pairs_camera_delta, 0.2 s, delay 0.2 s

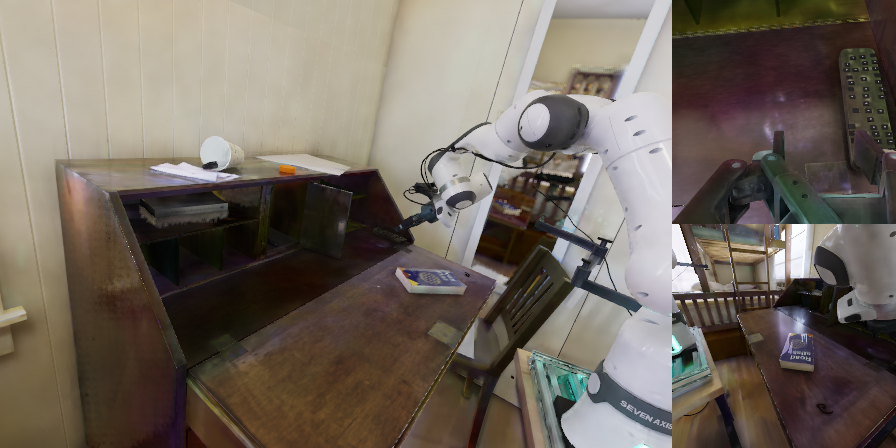R 245 17 1231, -69 44 58, 61 -9 79, 55. Camera 448, 16 -93 -33

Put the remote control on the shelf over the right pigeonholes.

position x=+12 y=-13 z=+37 rotation rx=+4.8 ry=+0.8 rz=+0.9 grip=+1
